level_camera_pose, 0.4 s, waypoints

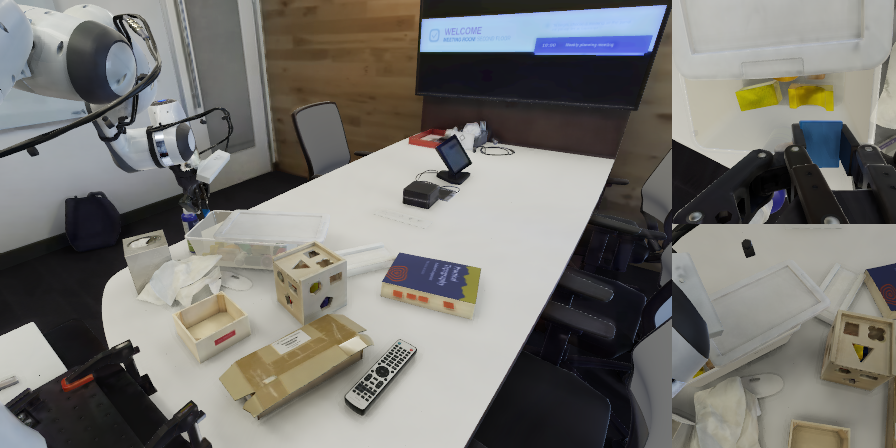R -417 468 1016, 5 97 22, -20 22 -95, 29. Camera 647, -1 45 89, 100 2 0
R396617504505597522480522405029

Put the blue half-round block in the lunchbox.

R394617509503598522485522404000
